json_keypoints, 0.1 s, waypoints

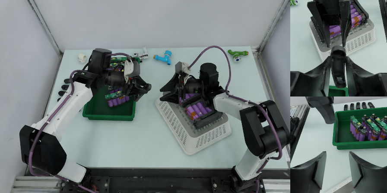R 323 -18 203, 2 100 -7, 100 -2 -10, 42. L 304 52 277, 7 -94 -33, -99 -4 -10, 25. Camera -177 4 963, 54 6 -84, 2 -100 -6
{"right": {"points": [321.6, -138.1, 211.4, 292.5, -17.7, 205.6, 354.4, -19.1, 199.7]}, "left": {"points": [295.9, 165.4, 316.7, 281.5, 51.5, 275.0, 326.7, 53.1, 279.6]}}

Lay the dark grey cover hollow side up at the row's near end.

{"right": {"points": [288.9, -187.3, 248.5, 296.0, -67.6, 217.4, 352.9, -89.3, 207.9]}, "left": {"points": [290.9, 246.5, 306.4, 282.7, 142.4, 246.6, 302.6, 141.8, 248.1]}}
